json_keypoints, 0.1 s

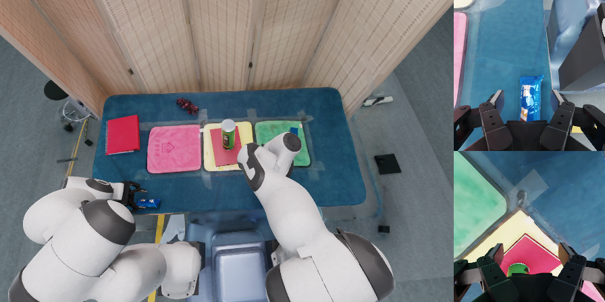R 400 -107 159, 16 22 -96, -77 64 1, 72. L 250 419 99, 3 -52 -85, -100 0 -3, 62. Camera 39 36 1120, 40 0 -92, -2 -100 0
{"right": {"points": [380.1, -133.3, 274.3, 435.2, -136.3, 158.2, 364.2, -77.8, 159.4]}, "left": {"points": [246.5, 482.2, 201.5, 208.6, 419.3, 98.1, 290.5, 419.4, 100.5]}}

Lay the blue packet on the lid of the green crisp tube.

{"right": {"points": [380.0, -133.3, 274.4, 434.9, -136.2, 158.3, 364.1, -78.0, 159.6]}, "left": {"points": [246.2, 484.7, 199.3, 204.3, 422.2, 97.3, 286.1, 420.3, 97.7]}}
